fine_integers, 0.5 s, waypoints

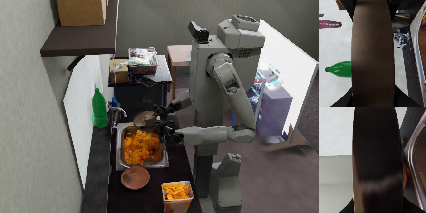R 388 -56 198, 81 58 -1, -1 0 -100, 35. L 396 31 198, 71 -70 -1, 0 1 -100, 37. Camera 509 1586 1419, -8 -82 -56, -100 10 0
38803,-5600,19810,-14512,7486,-7315,3454,39624,3051,19840,-7315,17619,-17434,3715

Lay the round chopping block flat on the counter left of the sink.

38804,-5658,19832,-14520,7464,-7331,0,39614,2996,19733,-7295,17632,-17500,0
